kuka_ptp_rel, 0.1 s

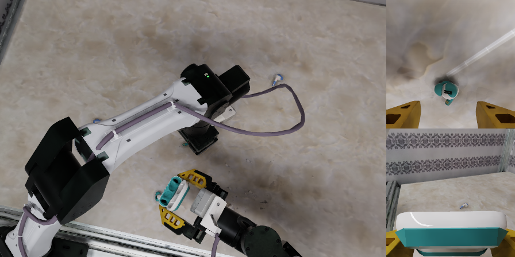R joints 57 95 16 77 -15 0, 175 40 152, 32 95 -4, 95 -32 0, 59. L joints -41 132 108 -73 1 0, 313 38 35, -10 9 -99, -65 -76 0, 43. Camera 151 -7 779, 24 6 -97, 21 -98 -1

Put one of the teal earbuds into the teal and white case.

R: GRIP(49.0)
L: PTP_REL {A1 -0.06, A2 -0.04, A3 0.04, A4 -0.04, A5 -0.01, A6 -0.06}
L: GRIP(42.6)
